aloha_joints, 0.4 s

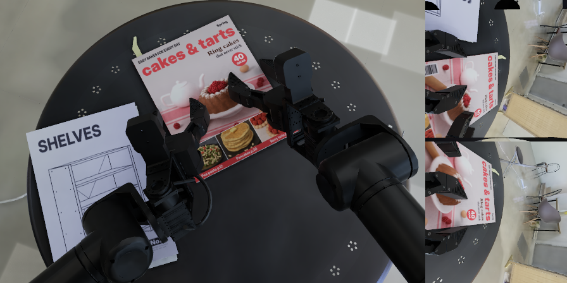R joints -57 -20 79 -59 -66 15 4, 642 48 21, 55 61 -58, 69 -72 -9, 62. L joints -7 18 -33 -102 53 8 64, 530 157 23, 76 26 -59, 48 -85 24, 62. Camera 197 -8 941, 30 9 -95, 27 -96 0
[-0.116, 0.306, -0.571, -1.783, 0.928, 0.141, 1.117, 0.58, -1.001, -0.350, 1.382, -1.037, -1.150, 0.256, 0.078, 0.57]

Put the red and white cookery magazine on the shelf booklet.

[-0.148, 0.341, -0.579, -1.892, 0.995, 0.198, 1.195, 0.56, -1.042, -0.403, 1.364, -1.186, -1.200, 0.343, 0.038, 0.56]
